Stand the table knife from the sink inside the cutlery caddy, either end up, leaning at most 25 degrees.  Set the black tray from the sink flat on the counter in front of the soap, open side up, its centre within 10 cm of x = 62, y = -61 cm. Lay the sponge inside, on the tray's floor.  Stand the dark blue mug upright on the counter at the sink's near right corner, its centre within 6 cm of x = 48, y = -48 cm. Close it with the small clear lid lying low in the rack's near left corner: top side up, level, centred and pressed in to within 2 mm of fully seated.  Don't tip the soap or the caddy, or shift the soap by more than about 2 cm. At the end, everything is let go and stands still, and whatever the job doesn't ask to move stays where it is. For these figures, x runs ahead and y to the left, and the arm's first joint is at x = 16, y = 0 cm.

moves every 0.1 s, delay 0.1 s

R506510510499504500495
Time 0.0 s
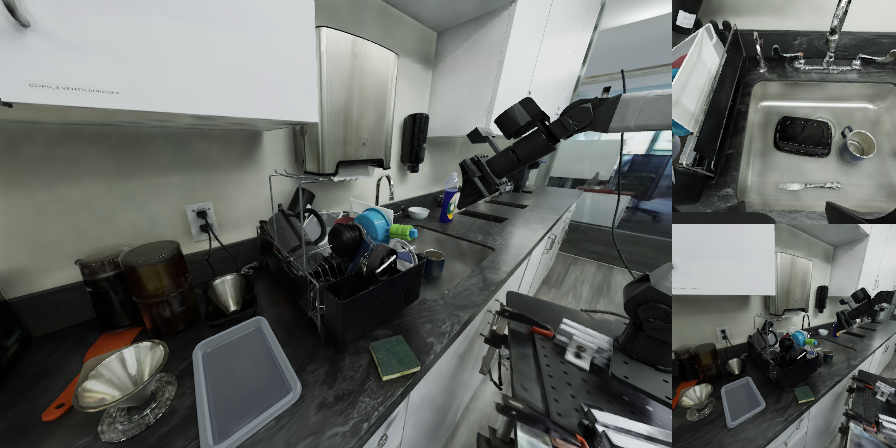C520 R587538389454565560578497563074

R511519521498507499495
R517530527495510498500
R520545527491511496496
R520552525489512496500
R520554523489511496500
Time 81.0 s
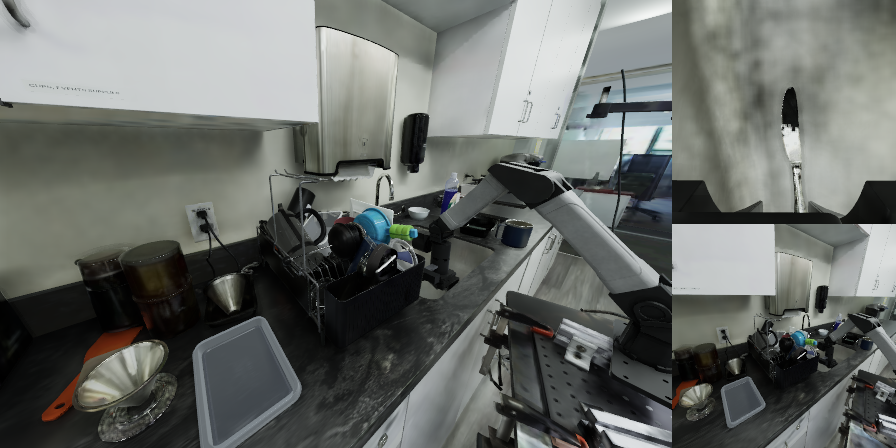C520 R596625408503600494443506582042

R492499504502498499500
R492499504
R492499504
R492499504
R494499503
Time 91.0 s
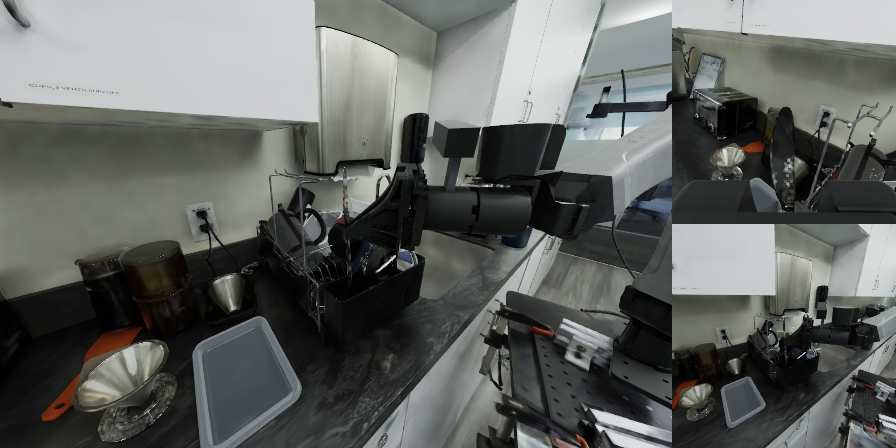C520 R503528324404501528528482594014

R497491504499501505490
R499494504500501504490
R499497504500501503490
R500498504
R501500504
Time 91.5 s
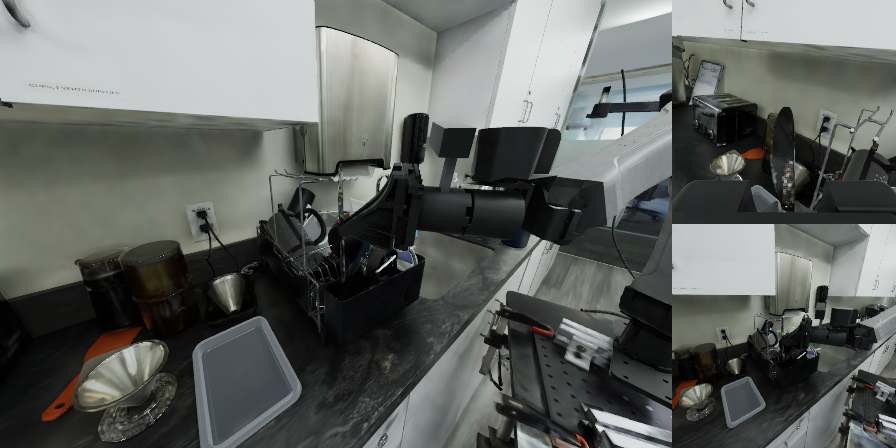C520 R502528324404498529529483594014

R502498504
R502497504
R502497504
R502497504
R502498504
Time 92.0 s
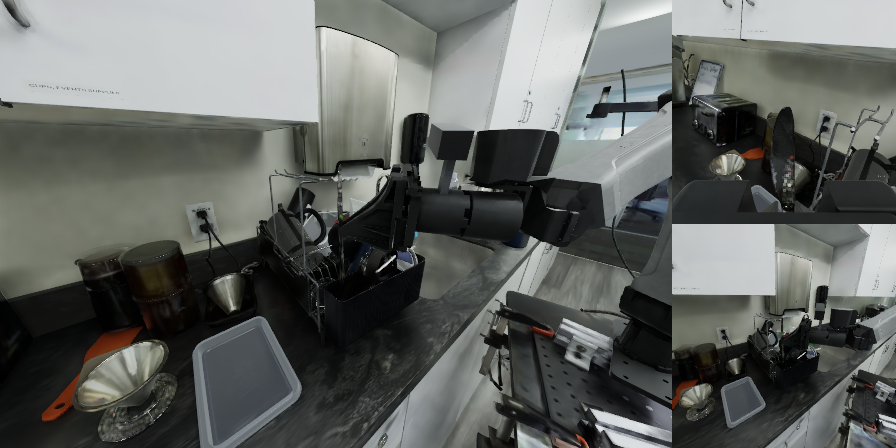C520 R501528324404497529529483594014

R502499504
R502499504
R502500503
R502500501
R502500500
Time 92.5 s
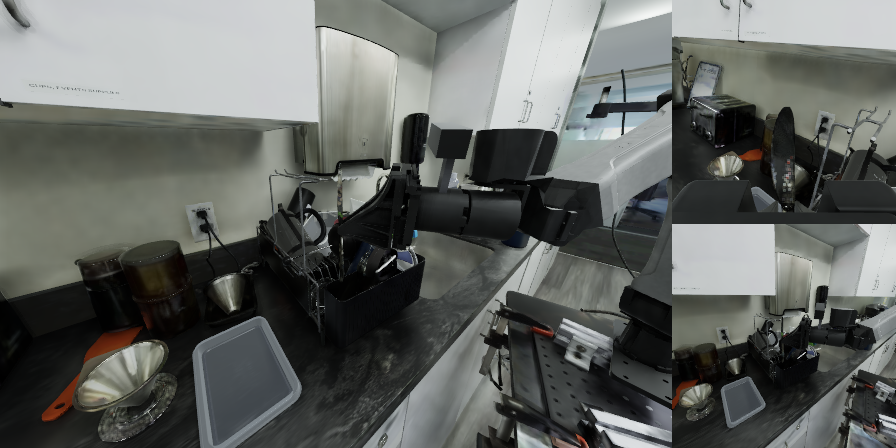C520 R501528325404497529529484594014

R502500500
R502499500
R502498500
R501497500
R501496500
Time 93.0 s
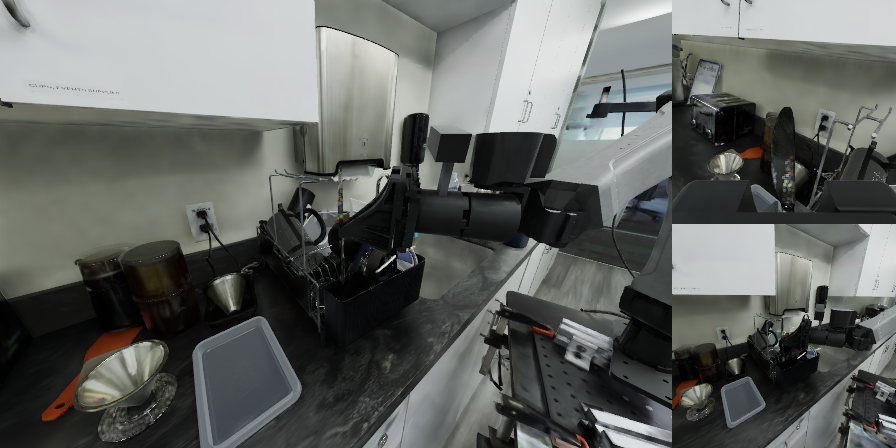C520 R502529325404498529529483594014

R501496500
R501496500
R501496500
R501496500
R501497500
R501497500
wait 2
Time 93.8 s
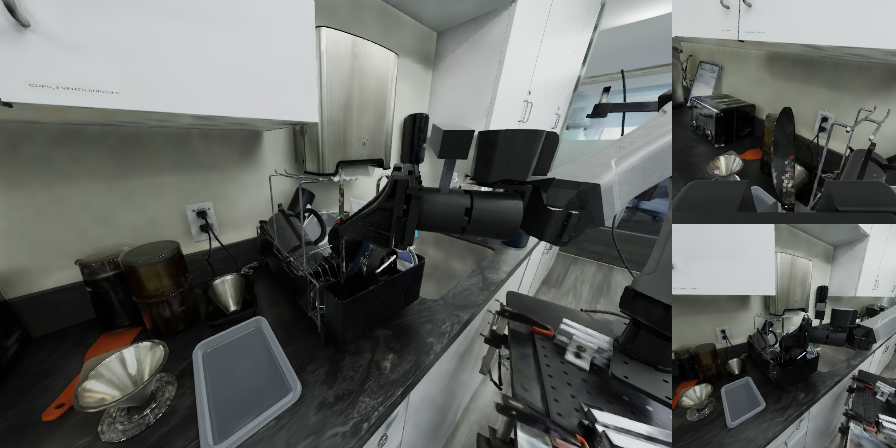C520 R502528325404497529529484594014

hold
hold
R499512501
R499523502
R499537503
R497548503500500496490
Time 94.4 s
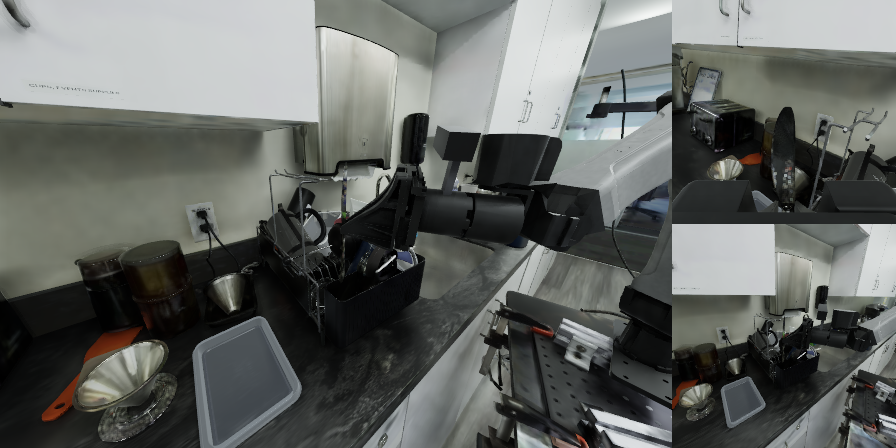C520 R503528325405493530530485594013

R495556500500500494490
R494560498500500493490
R495556497500499493490
R496548497500499494490
R496540497500499495490
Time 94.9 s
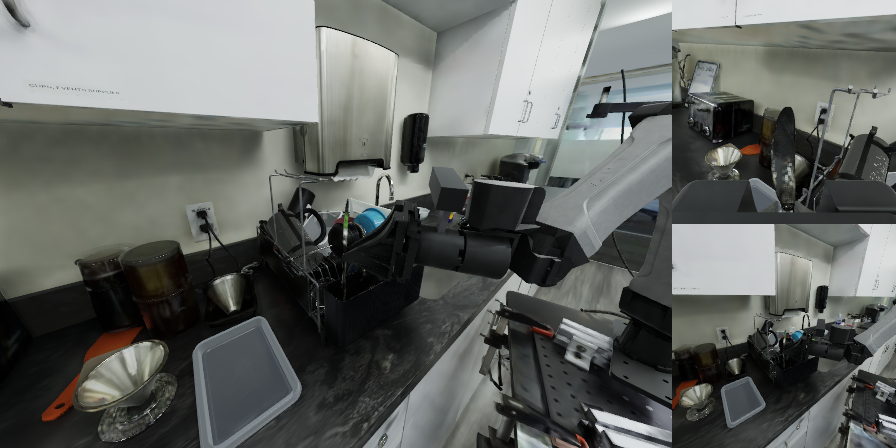C520 R503541326405494530531485594013

R496535496500499496490
R497534496500499496490
R497533496500499495490
R497533496500499495490
R497532496500499495490
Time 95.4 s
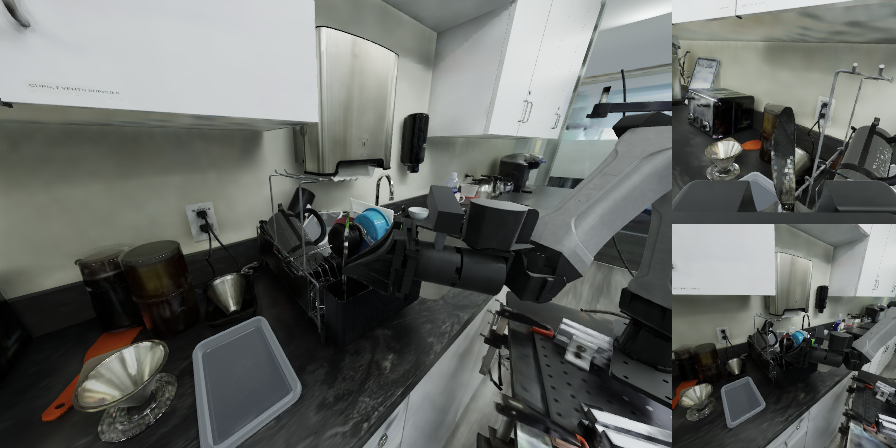C520 R503546326405493530531485594013

R497532496500499495490
R497530496500499495490
R497526496500499495531
R497524496500499495531
R497522496500499496527
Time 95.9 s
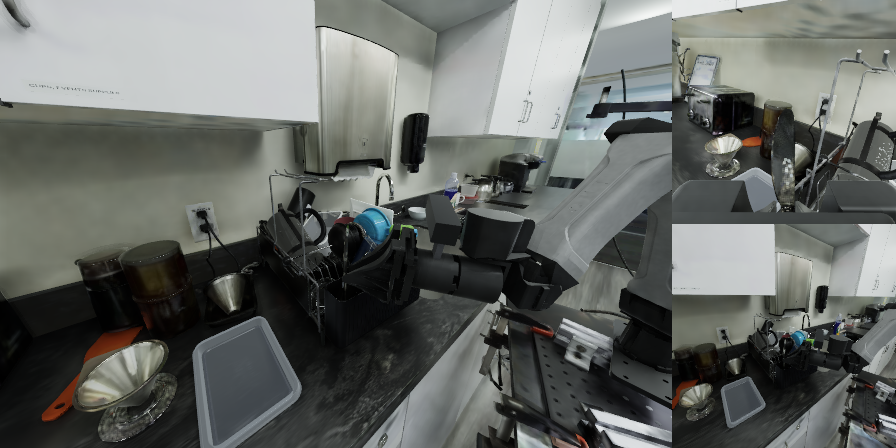C520 R503549326405494530531485594028

R497522496500499496505
R497523496500499495500
R498521496500499495500
R499513497500500497500
R500506498
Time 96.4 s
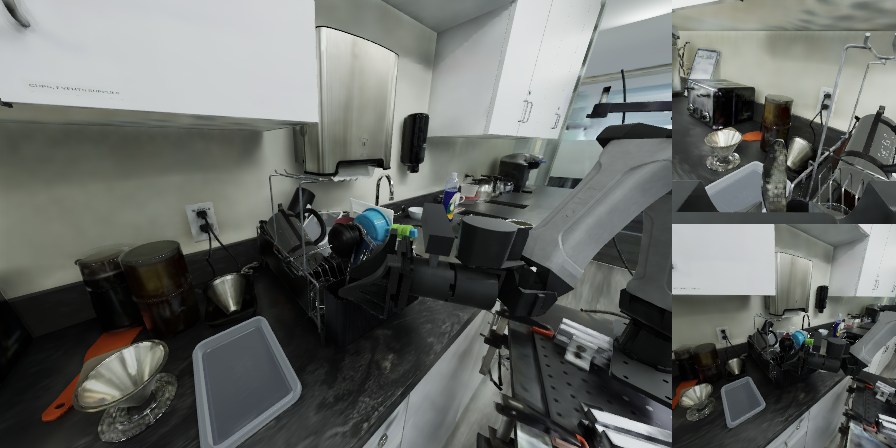C520 R502553326405496530530484594044

R500504500
R500503499
R500502499
hold
hold
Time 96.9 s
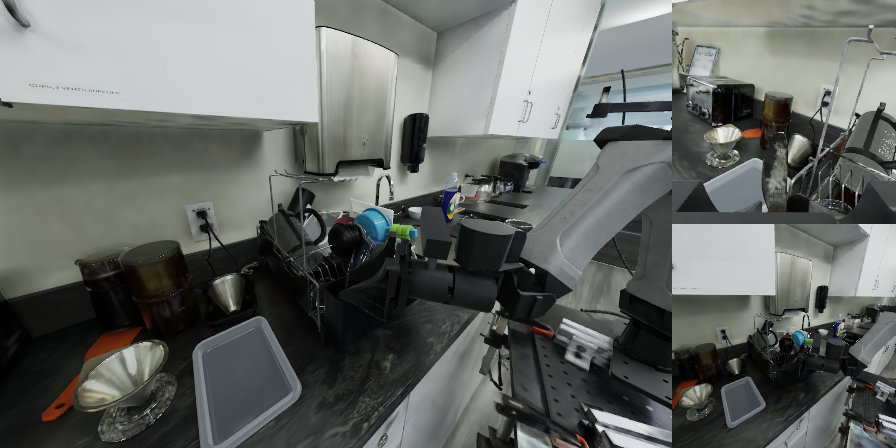C520 R502555326405497531531484594044

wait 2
R514498494
R528498490
R540493488
R542475489499500505500
R528474494499501506500
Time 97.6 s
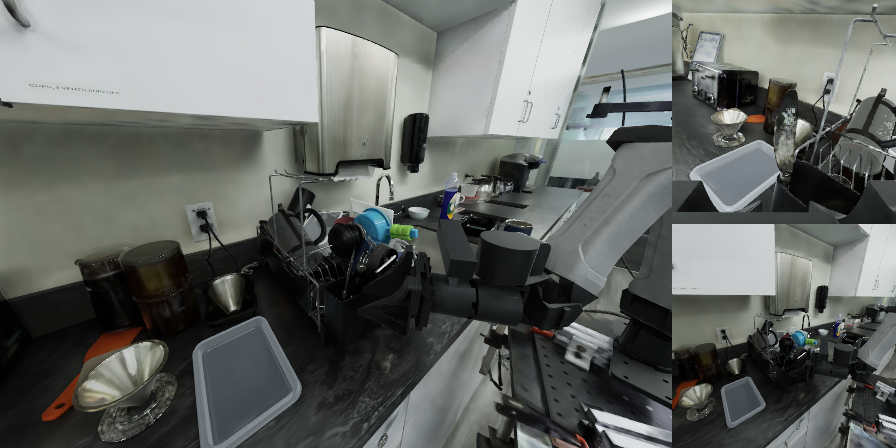C520 R512560322404502530529481594044

R518471503495502501500
R514470509491503494500
R515463511487504492500
R510449511484505497500
R504440513482506500500
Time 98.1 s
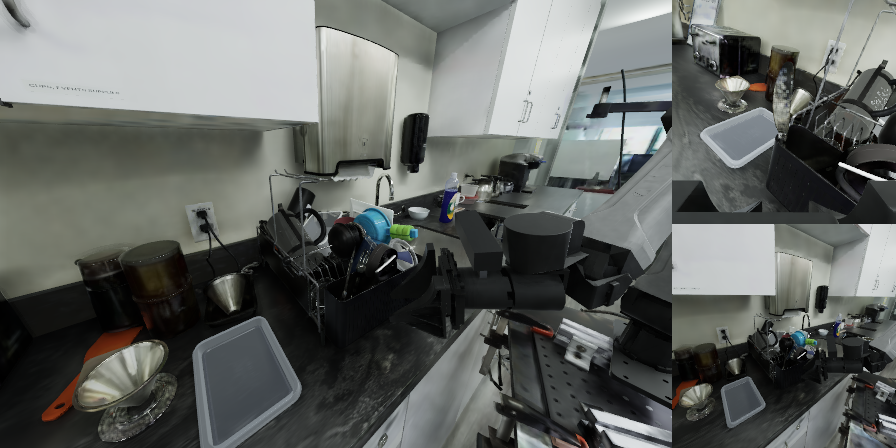C520 R523561322408524531526480594044

R504441513482506500500
R503444511481505499500
R503447509481504498500
R500447511482504498500
R498445512483504498500
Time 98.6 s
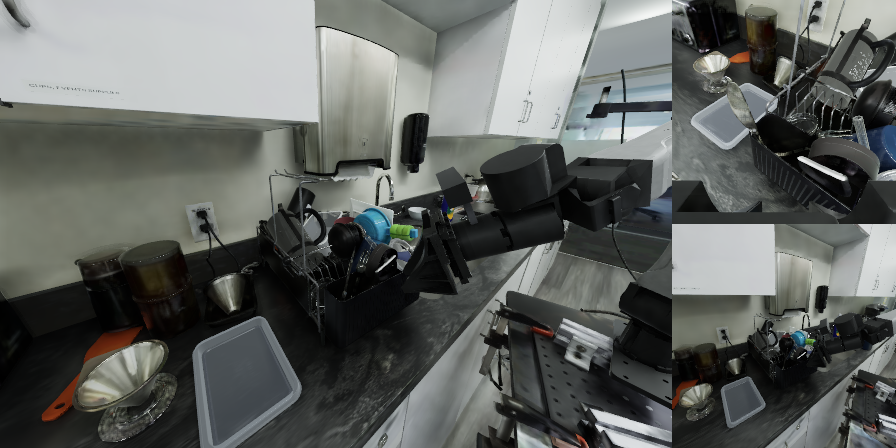C520 R529553328420550534533489594044

R493444517483505497488
R489449520484505495488
R486457523485505493490
R486459524486505492494
R486467515489503499500
